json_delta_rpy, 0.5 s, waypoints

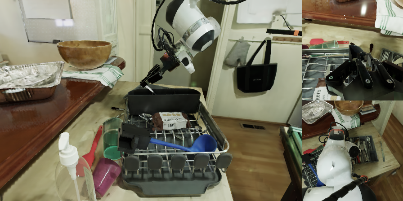R 704 -9 190, 67 32 -67, 43 -90 0, 22. Camera 396 604 454, 36 -82 -45, -91 -42 4

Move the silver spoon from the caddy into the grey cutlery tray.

{"arm": {"position": {"x": 49.6, "y": 8.8, "z": 99.9}, "rotation": {"roll": -0.2, "pitch": 2.0, "yaw": -1.8}, "grip": 0.01}}
